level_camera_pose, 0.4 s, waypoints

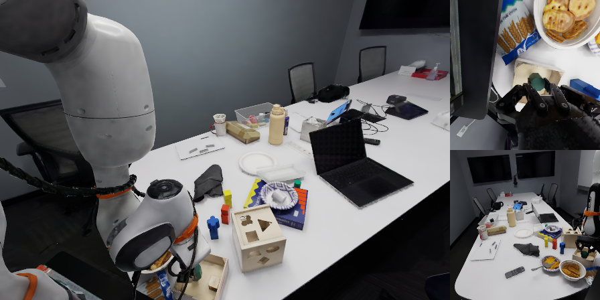R -138 610 284, 0 100 1, 10 -1 100, 37. Camera 683, -4 55 84, 100 7 0
R465652321500600501510499600037

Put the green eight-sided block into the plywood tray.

R465661322499600500510500600000
